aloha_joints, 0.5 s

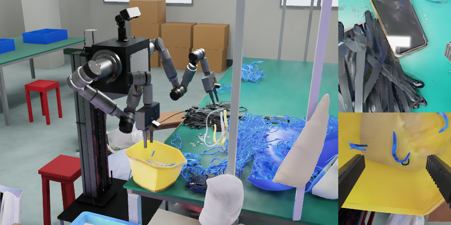R joints 126 -124 -78 -125 -65 141 -45, 241 -265 162, -1 0 -100, -6 -100 0, 55. L joints -110 -84 106 -134 -8 134 -24, 400 407 164, 32 1 -95, 3 -100 0, 92. Camera 847 -1682 869, -32 88 -34, 94 34 0
[-1.923, -1.458, 1.845, -2.342, -0.147, 2.332, -0.411, 1.00, 2.195, -2.158, -1.360, -2.189, -1.126, 2.467, -0.785, 0.60]

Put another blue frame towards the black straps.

[-1.925, -1.624, 2.078, -2.053, 0.011, 2.170, -0.651, 1.00, 2.195, -2.158, -1.361, -2.189, -1.126, 2.467, -0.785, 0.60]
